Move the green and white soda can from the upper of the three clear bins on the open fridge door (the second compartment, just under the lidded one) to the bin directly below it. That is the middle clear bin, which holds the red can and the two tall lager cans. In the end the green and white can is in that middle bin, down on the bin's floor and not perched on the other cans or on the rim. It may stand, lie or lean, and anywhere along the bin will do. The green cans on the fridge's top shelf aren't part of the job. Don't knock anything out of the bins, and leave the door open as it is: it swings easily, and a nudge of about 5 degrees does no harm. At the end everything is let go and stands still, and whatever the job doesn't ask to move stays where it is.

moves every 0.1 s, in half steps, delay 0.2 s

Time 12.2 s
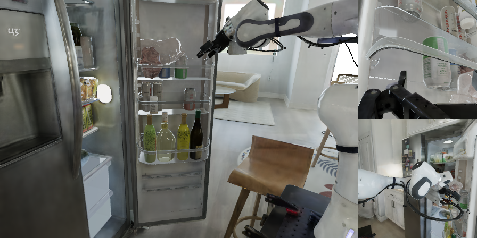C518 R527514542441562552434500425087e640483422

hold
hold
hold
hold
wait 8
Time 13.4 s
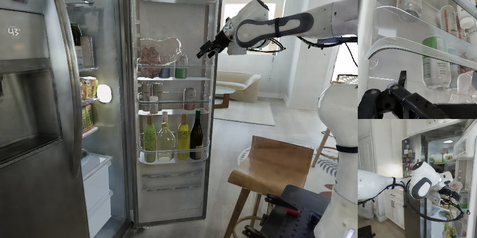C518 R526514542440561551435500424087e640483422

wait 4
R478506517502492501489
R455510535503486503489
R449510539503484503492
R436516556502482505500
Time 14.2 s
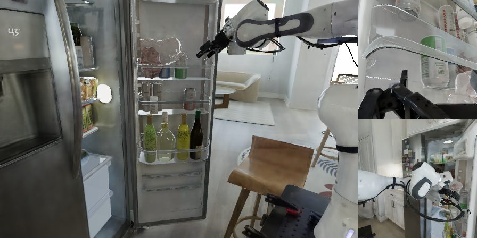C518 R525514542439561551436500423080e640484423

R430522564500480504500
R441520560501484503500
R438522561501482503500
R441524560501484503500
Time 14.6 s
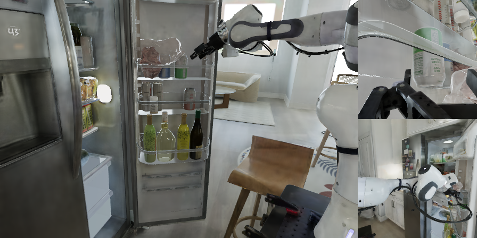C518 R516516547432558546444500417076e635492430

R446522558501484503500
R461516547500490500500
R467516543
R474514537
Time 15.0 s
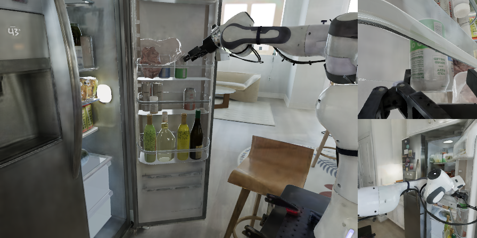C518 R508519552427555540452500412076e628501437

R475510533
R479510530
R480508526
R485508526
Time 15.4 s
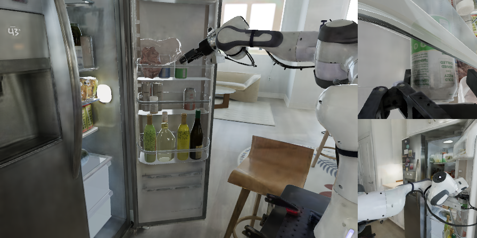C518 R503522556425554538454499411076e623505440

R487508525
R488508523
R489508521
R492506518
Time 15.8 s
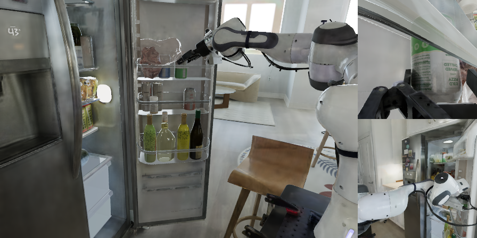C518 R500523558425554538454499411076e619507441

R498502516
R500500515500502494500
R503500514500502494500
R502498512
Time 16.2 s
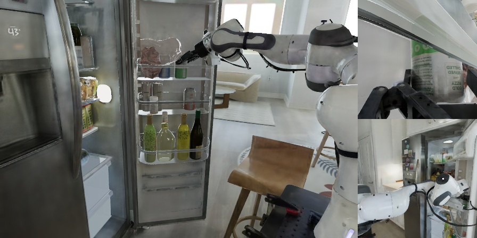C518 R499524559425554538454499411076e617508442

R501498507
hold
hold
hold
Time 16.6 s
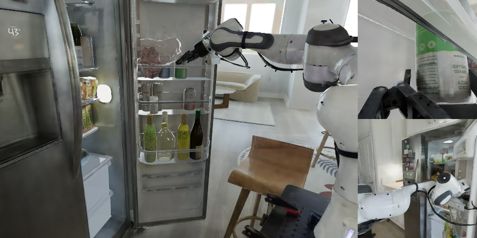C518 R499524560426555538454499411076e615508442

R504500500
R503500497
hold
hold
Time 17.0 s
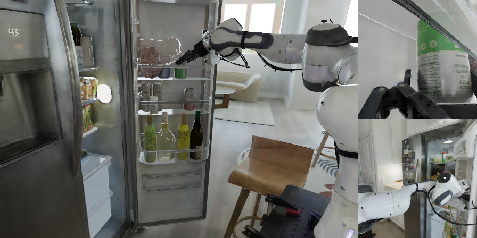C518 R499524560426556539453500411076e615508442

hold
hold
R502502496
hold
